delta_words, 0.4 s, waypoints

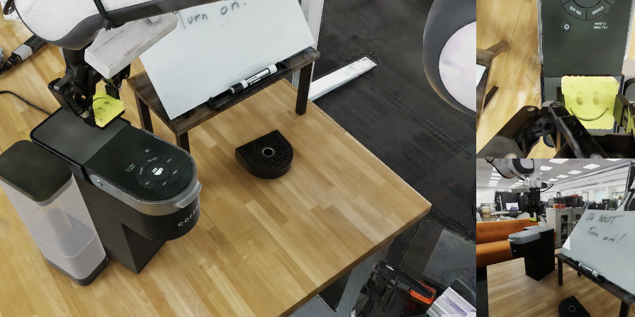R -210 545 552, -5 100 -2, -55 -4 -83, 49. Camera 923, 0 77 64, 100 0 0

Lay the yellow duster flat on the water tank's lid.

R left 107 down 8 near 50 tipaway 1 tipright 3 close 19
